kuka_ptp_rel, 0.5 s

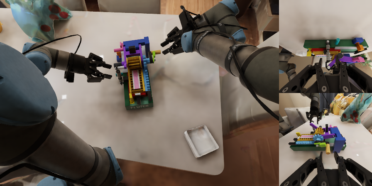R joints -69 -132 -81 -50 143 -81, 657 38 121, -21 79 -57, 97 26 0, 44. L joints -51 -99 -120 -82 41 -51, 491 267 133, 21 -79 -58, 97 26 0, 51. Camera 84 12 758, 45 15 -88, 16 -98 -8

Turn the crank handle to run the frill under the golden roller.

R: PTP_REL {A1 0.71, A2 -0.53, A3 -0.36, A4 1.87, A5 -0.10, A6 1.19}
R: GRIP(43.9)
L: GRIP(51.7)
